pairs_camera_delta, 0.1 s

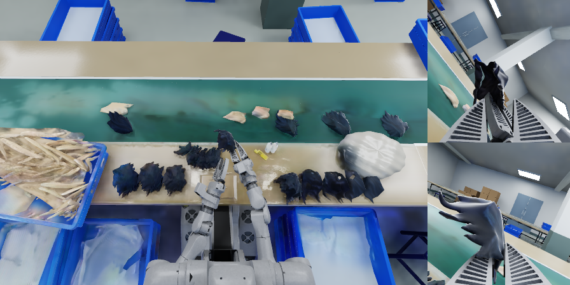R 107 6 1284, -32 -84 43, 88 -44 -20, 17. L 53 98 1221, 33 -90 29, 46 -11 -88, 43. Camera 1360, 1 -44 -90

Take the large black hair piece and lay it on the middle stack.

R: position x=+0 y=+0 z=+0 grip=-17 | L: position x=+8 y=-21 z=+0 rotation rx=-1.0 ry=-0.5 rz=+1.4 grip=+1
